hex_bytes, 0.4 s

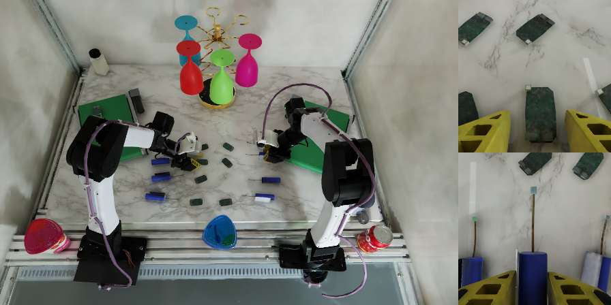R 154 877 490, -49 87 -1, -1 1 100, 22. L -81 933 497, 81 58 -6, -6 -2 -100, 41. Camera 946, 3 87 49, 100 -3 0

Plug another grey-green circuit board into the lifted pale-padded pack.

7EA7F17FB8898007A6FFF8477D97E281C82C832FFF
